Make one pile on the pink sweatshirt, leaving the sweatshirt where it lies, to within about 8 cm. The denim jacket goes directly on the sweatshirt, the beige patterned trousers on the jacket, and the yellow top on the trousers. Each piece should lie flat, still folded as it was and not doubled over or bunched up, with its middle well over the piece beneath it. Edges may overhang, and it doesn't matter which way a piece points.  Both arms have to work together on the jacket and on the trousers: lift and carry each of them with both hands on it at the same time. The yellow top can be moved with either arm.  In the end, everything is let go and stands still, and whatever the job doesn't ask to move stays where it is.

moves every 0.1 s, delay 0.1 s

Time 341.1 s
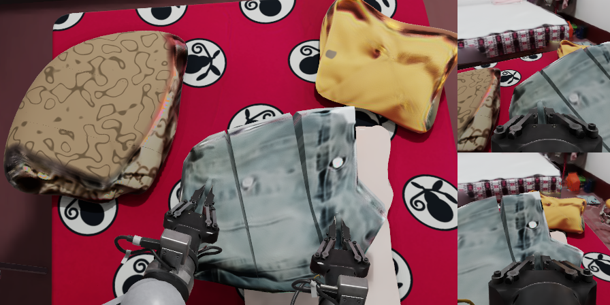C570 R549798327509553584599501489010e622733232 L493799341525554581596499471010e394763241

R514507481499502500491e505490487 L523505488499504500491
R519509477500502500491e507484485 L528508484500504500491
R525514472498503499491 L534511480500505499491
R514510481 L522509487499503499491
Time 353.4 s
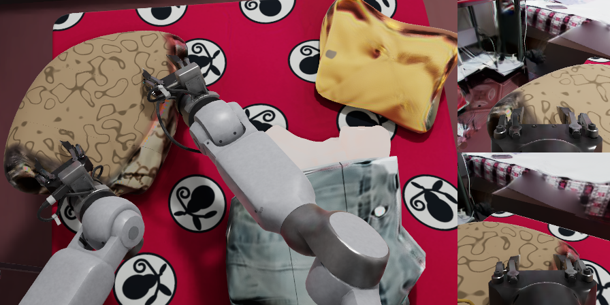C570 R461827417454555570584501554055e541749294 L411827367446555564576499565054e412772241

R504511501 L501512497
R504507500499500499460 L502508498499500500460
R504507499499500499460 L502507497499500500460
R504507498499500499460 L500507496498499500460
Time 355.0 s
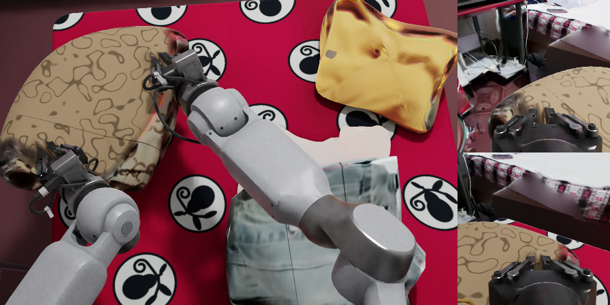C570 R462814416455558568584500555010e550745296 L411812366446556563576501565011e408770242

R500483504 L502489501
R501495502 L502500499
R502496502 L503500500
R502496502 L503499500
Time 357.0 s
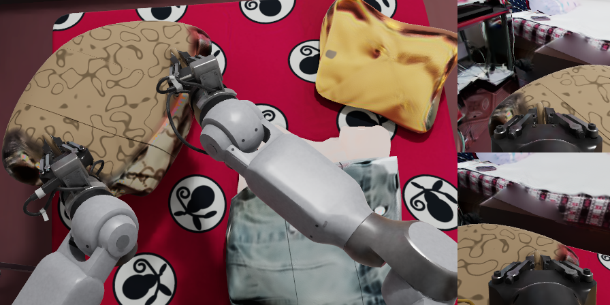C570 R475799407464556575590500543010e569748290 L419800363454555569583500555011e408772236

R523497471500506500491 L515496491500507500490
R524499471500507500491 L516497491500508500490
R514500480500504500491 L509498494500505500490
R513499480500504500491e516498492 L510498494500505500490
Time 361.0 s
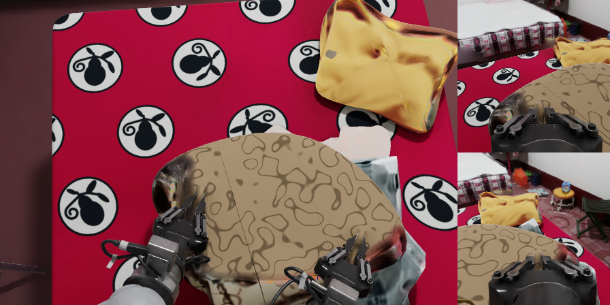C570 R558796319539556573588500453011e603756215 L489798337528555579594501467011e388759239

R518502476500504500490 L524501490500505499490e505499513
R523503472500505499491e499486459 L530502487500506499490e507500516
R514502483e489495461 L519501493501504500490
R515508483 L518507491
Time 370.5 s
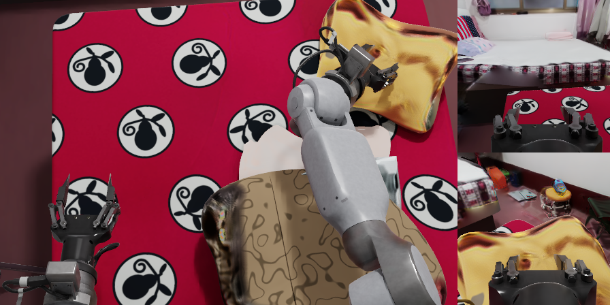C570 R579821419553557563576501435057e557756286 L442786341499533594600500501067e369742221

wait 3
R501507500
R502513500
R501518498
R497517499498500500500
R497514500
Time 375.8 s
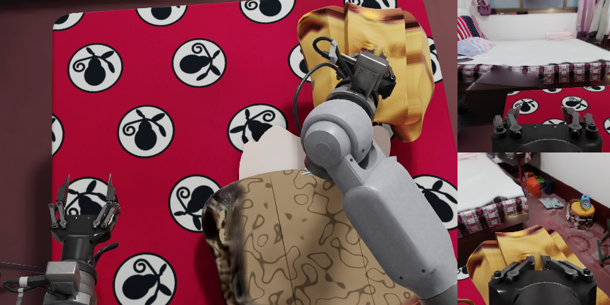C570 R563769392533558574591501459010e590754269 L442786341499533594600500501067e369742221

R482502477499493500491
R481501472500492500491e524488485
R478502468500490500491e528483484
R483501477500492499491
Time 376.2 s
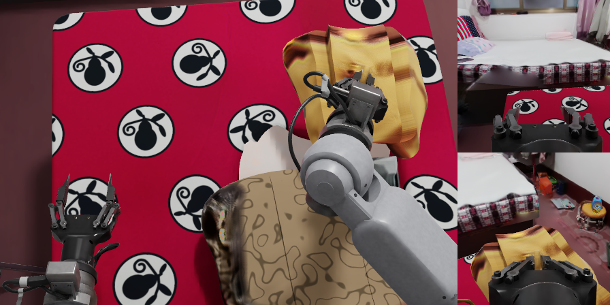C570 R557768382525558578595501468010e599751263 L442786341499533594600500501067e369742221

R482503476499493500491
R480503472499492500491
R477503468500491500491e521483487
R483502477500493500491e518482493
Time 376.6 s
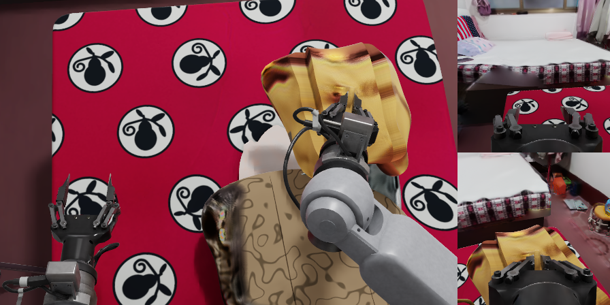C570 R550768371517557580598501478010e605747258 L442786341499533594600500501067e369742221

R484503477499494500491
R481503473500494500491
R477507467499493500491
R484505477499495500491
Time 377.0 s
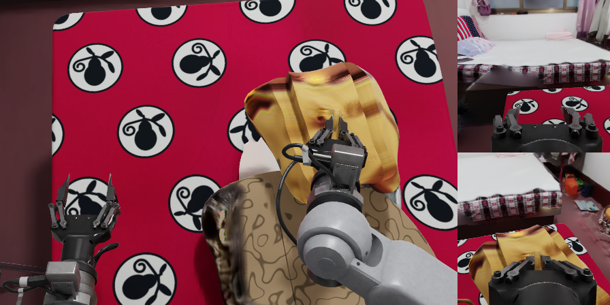C570 R543769361510557581599500487010e610743254 L442786341499533594600500501067e369742221

R488507477
R489512471500498500491
R485516467498497500491e505499487
R493518468
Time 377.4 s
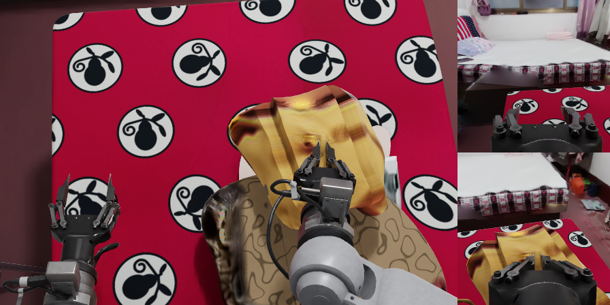C570 R538771351507557582600500491010e612743250 L442786341499533594600500501067e369742221

R499520469
R501521471
R503520471
R505521469e511491472
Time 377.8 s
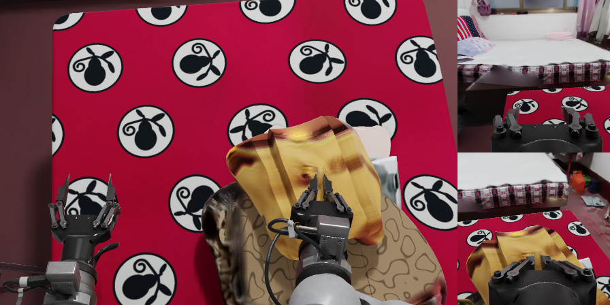C570 R538778340507557582600500491010e615741244 L442786341499533594600500501067e369742221

R505522470e510492473
R506524470
R507522473
R505523473
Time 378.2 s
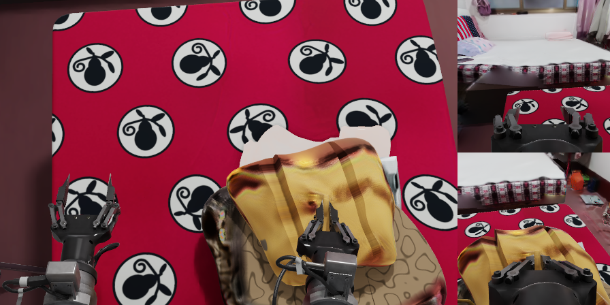C570 R541785330507557582600500491010e619737235 L442786341499533594600500501067e369742221

R502515483e504495484
R501514487e501499485
R501514489
R502516489
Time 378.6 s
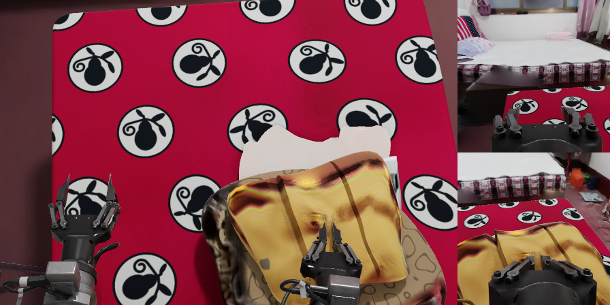C570 R542789324507557582600500492010e620735231 L442786341499533594600500501067e369742221

R502515490
R502513491
R502512492e500500489
R502512492e500500488
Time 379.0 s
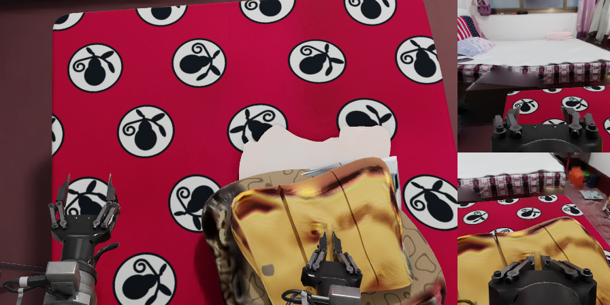C570 R543793321506557582600500492010e621735229 L442786341499533594600500501067e369742221

R501511493
R501511493
R500509494
R500508495
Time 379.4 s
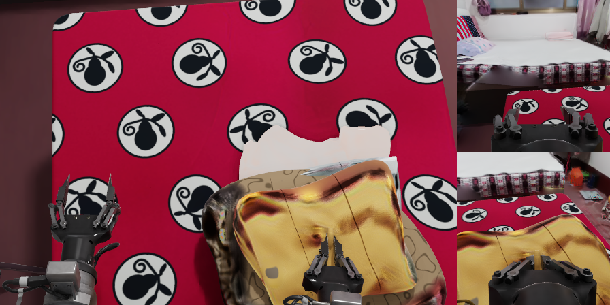C570 R543795320507557582600500492010e620735226 L442786341499533594600500501067e369742221

R499507496
R499506496e500500494
R499506496e500500494
R499505496
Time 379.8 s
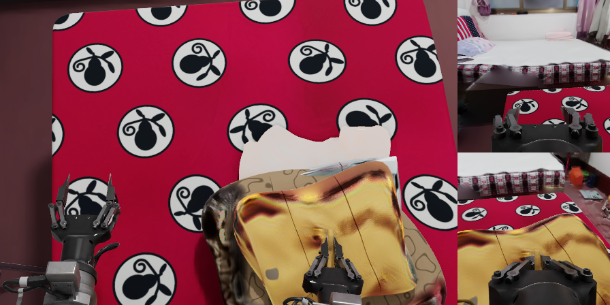C570 R543796320507557582600500492010e620735226 L442786341499533594600500501067e369742221

R500504498
R500503498
R500502498
hold
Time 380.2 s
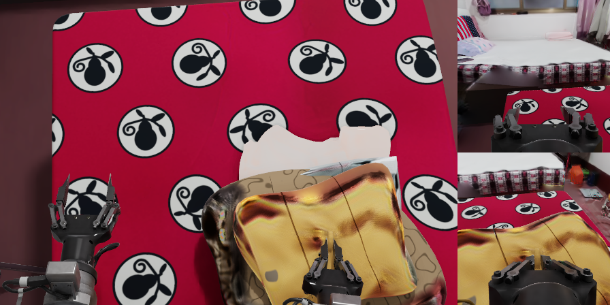C570 R543797319507558581600500492010e620736225 L442786341499533594600500501067e369742221

hold
hold
hold
R500500500501499501518
R500499500501499501518
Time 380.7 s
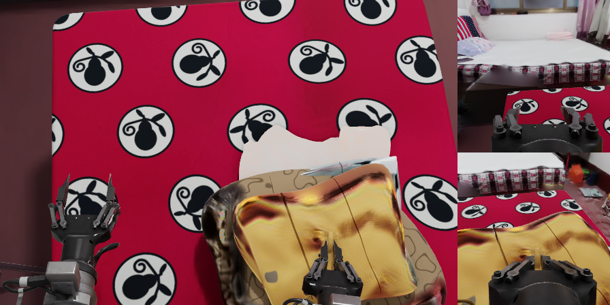C570 R543797319506558581600501492010e620736225 L442786341499533594600500501067e369742221

R502499501500500499515
R501499501500500499505
R499495502
R499492503
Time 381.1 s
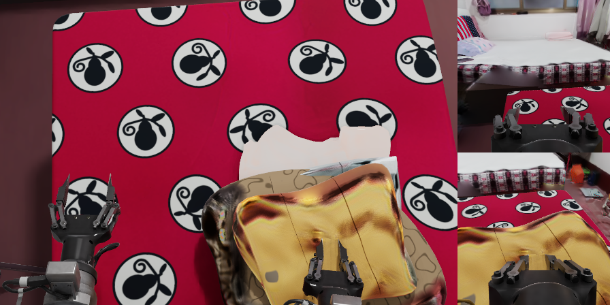C570 R543797319506558581600500492026e621735225 L442786341499533594600500501067e369742221

R503483505e503494497
R505475507e506487498
R515470506503497500513
R523468506504494500513
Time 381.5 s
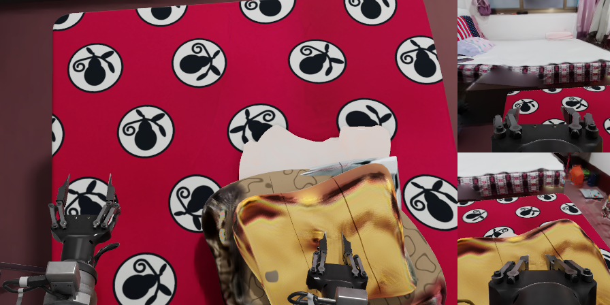C570 R545790321505557582600501493028e623729226 L442786341499533594600500501067e369742221

R530474502504493499529
R530478500505492499523
R529484498503493499515
R519491498501495499500
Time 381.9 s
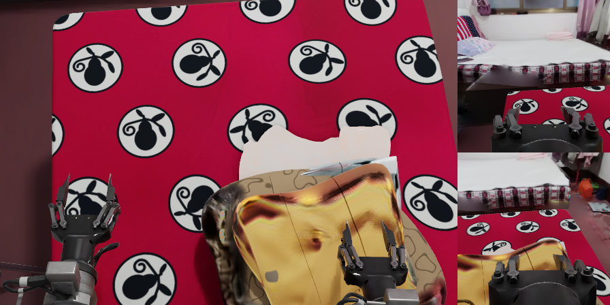C570 R557780322497552586600502502056e630694235 L442786341499533594600500501067e369742221

R516494497501496498521
R518495497502496499521
R518495498502496499516
R516497498501498499505
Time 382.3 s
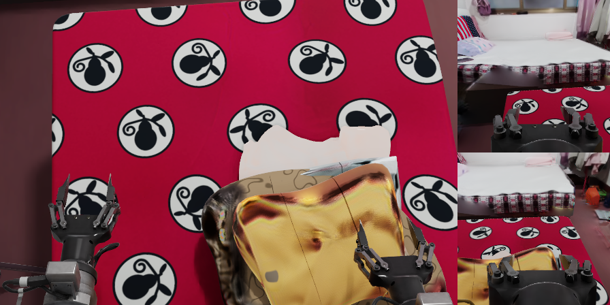C570 R563776322492549587600502508076e627672244 L442786341499533594600500501067e369742221

R513496499501498499500
R510496500e497487492
R509497500e500492487
R508496501501499500500
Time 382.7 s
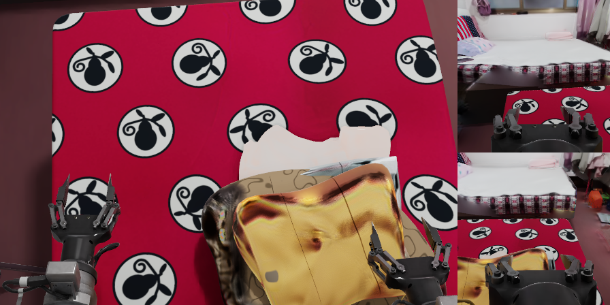C570 R567774322490548587599501511079e624664245 L442786341499533594600500501067e369742221

R508497500
R510497500501498499500e499492490
R506498500e502498486
R504499501
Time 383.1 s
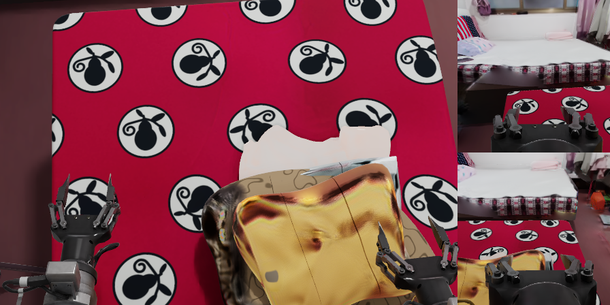C570 R570773321488547587599502513079e624661242 L442786341499533594600500501067e369742221

hold
hold
hold
hold
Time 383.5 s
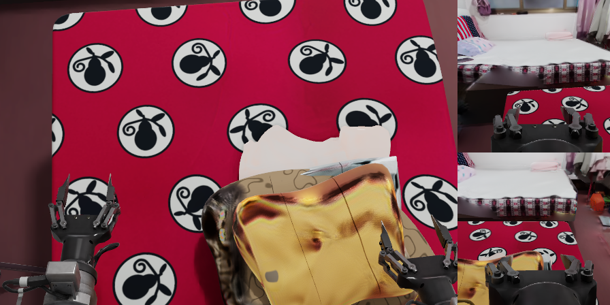C570 R570773322488547588599501513079e624661241 L442786341499533594600500501067e369742221

hold
hold
hold
hold
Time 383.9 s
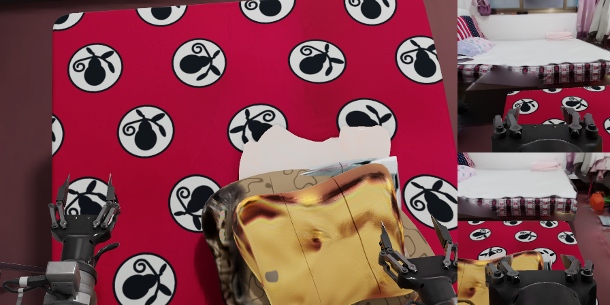C570 R570773322488547588599501513079e624662241 L442786341499533594600500501067e369742221

hold
hold
hold
hold
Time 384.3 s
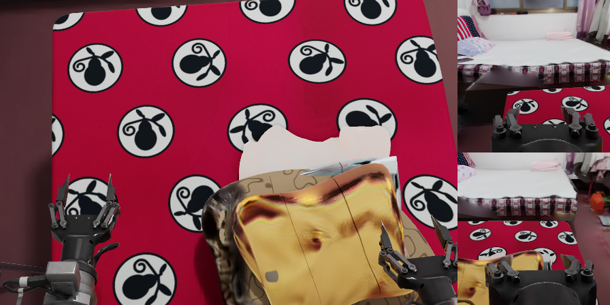C570 R570773322488547588599501513079e624662241 L442786341499533594600500501067e369742221

hold
hold
hold
hold
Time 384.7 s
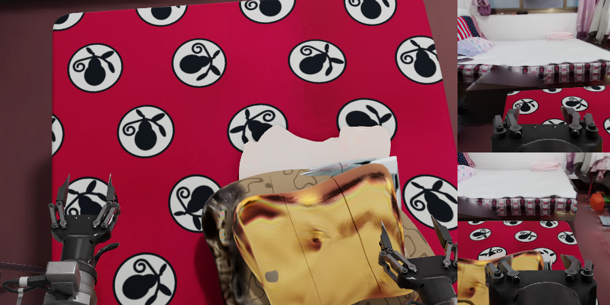C570 R570773322488547588599501513079e624662241 L442786341499533594600500501067e369742221

done
